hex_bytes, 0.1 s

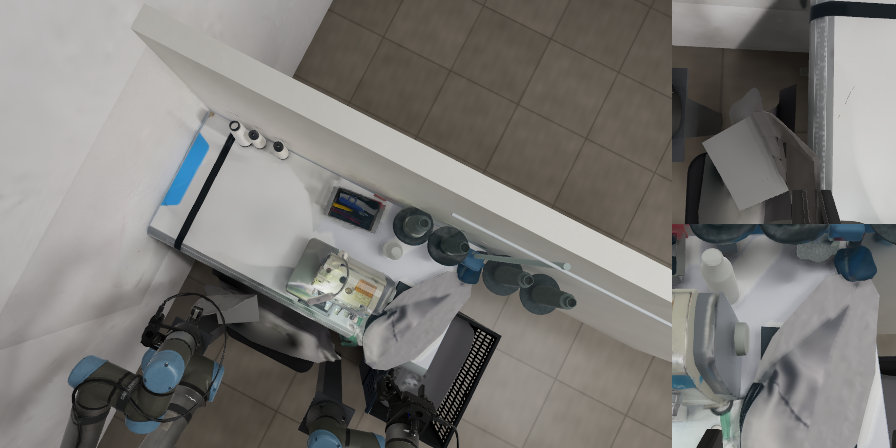R 191 1041 -376, 23 88 42, 88 -1 -47, 88. L -411 1108 -223, -15 97 21, 43 -13 89, 8. Camera 1615, 0 100 4, 100 0 0

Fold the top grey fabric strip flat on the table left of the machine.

8008008008008008000007FC7FA807800800800FFE
